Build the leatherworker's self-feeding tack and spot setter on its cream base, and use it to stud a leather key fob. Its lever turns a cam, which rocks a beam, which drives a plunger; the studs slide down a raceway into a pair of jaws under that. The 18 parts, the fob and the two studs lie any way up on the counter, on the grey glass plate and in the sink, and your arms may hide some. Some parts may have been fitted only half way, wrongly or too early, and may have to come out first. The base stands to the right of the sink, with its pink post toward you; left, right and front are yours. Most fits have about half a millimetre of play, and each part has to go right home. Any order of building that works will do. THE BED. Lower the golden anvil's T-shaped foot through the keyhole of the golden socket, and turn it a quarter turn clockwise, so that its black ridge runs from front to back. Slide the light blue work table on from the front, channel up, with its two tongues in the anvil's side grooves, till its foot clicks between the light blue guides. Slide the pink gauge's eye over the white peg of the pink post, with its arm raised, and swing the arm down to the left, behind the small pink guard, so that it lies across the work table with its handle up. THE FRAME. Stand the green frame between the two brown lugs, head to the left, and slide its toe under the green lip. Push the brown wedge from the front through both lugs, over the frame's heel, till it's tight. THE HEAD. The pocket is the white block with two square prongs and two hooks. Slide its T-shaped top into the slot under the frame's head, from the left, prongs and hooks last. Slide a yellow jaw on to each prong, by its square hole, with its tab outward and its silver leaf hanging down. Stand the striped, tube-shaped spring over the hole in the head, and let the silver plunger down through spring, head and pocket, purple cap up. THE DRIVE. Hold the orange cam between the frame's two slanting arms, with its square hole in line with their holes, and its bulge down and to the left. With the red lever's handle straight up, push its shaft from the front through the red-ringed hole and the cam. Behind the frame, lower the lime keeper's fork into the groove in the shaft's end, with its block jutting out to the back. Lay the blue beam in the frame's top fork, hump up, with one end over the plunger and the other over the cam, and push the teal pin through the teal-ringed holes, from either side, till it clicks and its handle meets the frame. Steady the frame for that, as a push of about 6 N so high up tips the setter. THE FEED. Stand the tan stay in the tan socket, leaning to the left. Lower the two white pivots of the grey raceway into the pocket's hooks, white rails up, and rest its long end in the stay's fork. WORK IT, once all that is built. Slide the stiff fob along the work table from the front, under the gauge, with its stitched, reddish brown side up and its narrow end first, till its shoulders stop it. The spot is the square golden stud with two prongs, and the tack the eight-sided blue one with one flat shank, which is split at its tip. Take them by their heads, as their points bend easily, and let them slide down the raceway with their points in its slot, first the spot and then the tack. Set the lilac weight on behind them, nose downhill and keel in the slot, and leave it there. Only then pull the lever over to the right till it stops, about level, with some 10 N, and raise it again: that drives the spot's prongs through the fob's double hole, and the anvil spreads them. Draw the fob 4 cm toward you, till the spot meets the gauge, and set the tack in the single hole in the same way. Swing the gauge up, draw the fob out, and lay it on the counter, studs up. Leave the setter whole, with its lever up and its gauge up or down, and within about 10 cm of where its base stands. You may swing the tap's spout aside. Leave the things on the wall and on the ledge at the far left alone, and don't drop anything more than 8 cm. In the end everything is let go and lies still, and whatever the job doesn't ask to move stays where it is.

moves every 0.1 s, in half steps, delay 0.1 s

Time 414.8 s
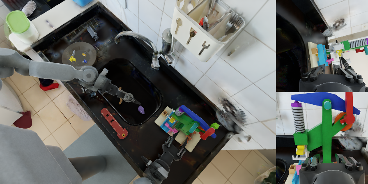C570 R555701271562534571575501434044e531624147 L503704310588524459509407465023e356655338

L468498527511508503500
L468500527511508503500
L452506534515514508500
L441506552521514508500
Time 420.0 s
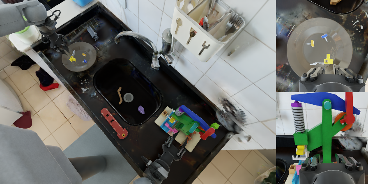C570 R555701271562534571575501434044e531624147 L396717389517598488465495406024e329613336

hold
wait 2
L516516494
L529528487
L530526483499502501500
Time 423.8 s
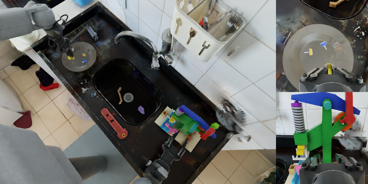C570 R555701271562534571575501434044e531624147 L405720385516598486465492406009e333616339

L547476503493494495491
L543480499493492495491
L556480487487490495491
L574474483483490494491
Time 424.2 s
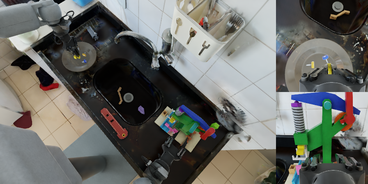C570 R555701271562534571575501434044e531624147 L416716383519596479470486406009e339618343

L544482495490492495491
L543486490490492495491
L553486478485488495491
L572484469482488492491
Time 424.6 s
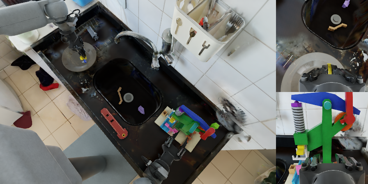C570 R555701271562534571575501434044e531624147 L427713380523593471476477406009e345620346

L542490486490492495491
L539492483489492497491
L552490474483488494491
L568488464480488494491
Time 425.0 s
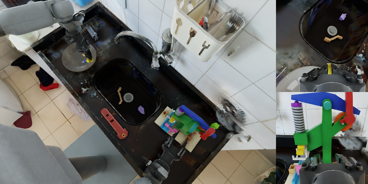C570 R555701271562534571575501434044e531624147 L437711375529589464481468407009e350622348

L537494482489492497491
L540494482489492494491e519494509
L552492474483488494491e524494511
L562490467482488495491
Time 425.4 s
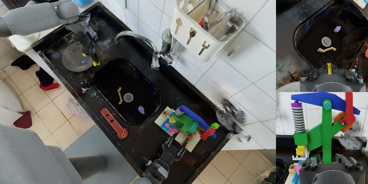C570 R555701271562534571575501434044e531624147 L447710369535583457486459410009e354623350

L539492483490492498491
L539494483489492497491
L553490475483488494491
L564490466482488495491
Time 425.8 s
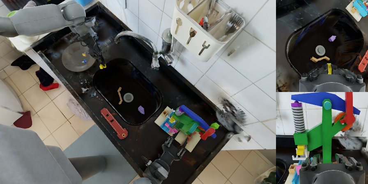C570 R555701271562534571575501434044e531624147 L457708363541577451491450414009e359623351

L535494484490492498491
L536494483490492498491
L552492476485488495491
L565490464482490495491
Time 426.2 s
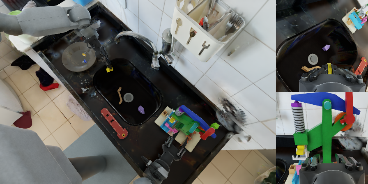C570 R555701271562534571575501434044e531624147 L467706358547570446496441419009e365621353

L537494482489492497491
L536494483489492497491
L550490475485488495491e525500504
L564492463482488495491
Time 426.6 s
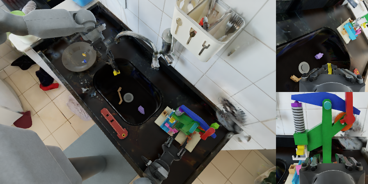C570 R555701271562534571575501434044e531624147 L477705352553563443500433426009e370621354

L538494479489494497491
L536494477487492495491
L549490471483488494491e521500502
L558490454480488494491e530500503
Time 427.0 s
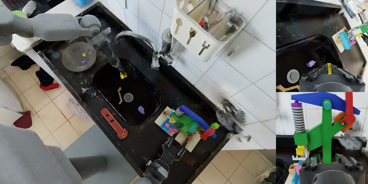C570 R555701271562534571575501434044e531624147 L487703347559555440502425434009e374622355

L534496472489494497491
L531494469489492497491
L543490458483488494491
L550486440479488492491e520506501
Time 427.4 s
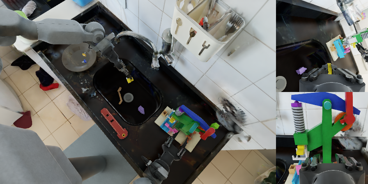C570 R555701271562534571575501434044e531624147 L495702340565547440505419442009e378623355

L531492463487494495491e521490502
L530494467489494497491
L548486466483488494491
L559488448478488493491
